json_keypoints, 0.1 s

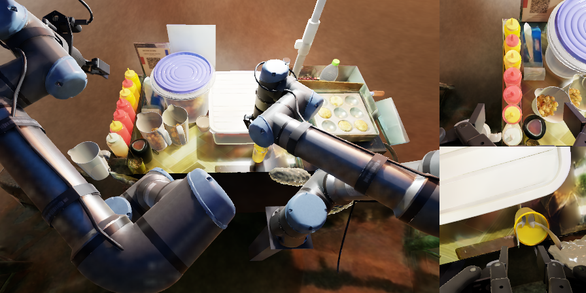R 316 -192 194, -1 -2 -100, -24 -97 3, 35. L 380 363 432, 49 0 -87, 0 -100 0, 87. Camera -188 -11 936, 52 -3 -86, -3 -100 2
{"right": {"points": [317.0, -189.2, 314.1, 322.2, -165.5, 193.4, 309.2, -218.5, 194.8]}, "left": {"points": [321.9, 363.1, 537.2, 380.3, 309.4, 432.4, 380.6, 416.7, 432.5]}}

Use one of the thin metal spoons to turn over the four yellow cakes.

{"right": {"points": [307.6, -188.3, 363.1, 317.8, -144.2, 242.0, 295.0, -237.8, 244.3]}}
